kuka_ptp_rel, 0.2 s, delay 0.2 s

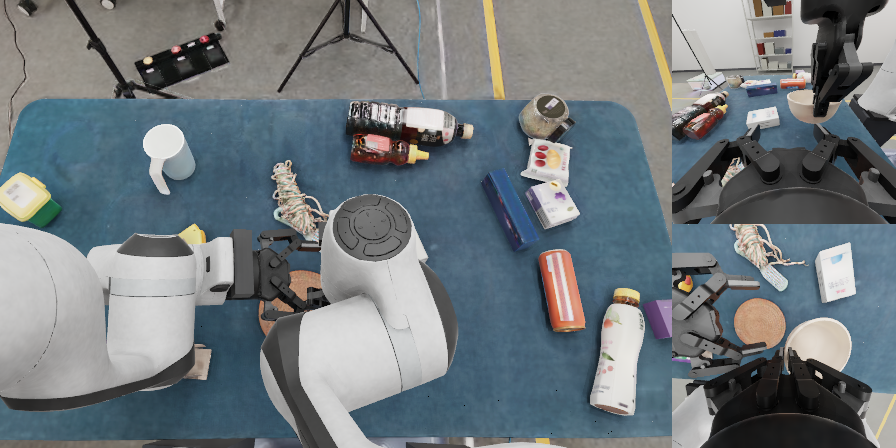R joints 4 -20 36 -159 22 140 -28, 293 -18 156, -2 3 -100, 8 -100 -3, 6. L joints -17 0 11 -161 -96 117 117, 345 31 139, 15 -90 -40, -99 -15 -4, 85. Camera 160 0 844, 36 1 -93, 5 -100 1

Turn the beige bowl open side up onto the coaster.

R: PTP_REL {A1 -1.62, A2 3.33, A3 2.42, A4 2.16, A5 -3.74, A6 0.13, A7 7.47}
R: GRIP(0.2)
L: PTP_REL {A1 1.69, A2 -0.75, A3 1.38, A4 1.50, A5 5.46, A6 -0.21, A7 -2.72}
L: GRIP(85.0)
